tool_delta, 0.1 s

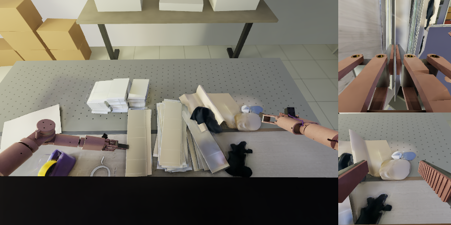R 448 598 382, -2 69 73, 100 3 1, 81. L -215 768 294, 84 53 9, 52 -85 5, 4. Base. Head 0 57. Camera 807, 0 84 55, 100 0 0

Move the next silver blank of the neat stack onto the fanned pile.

R500500500500500500500 L501514495500501500496 E500500
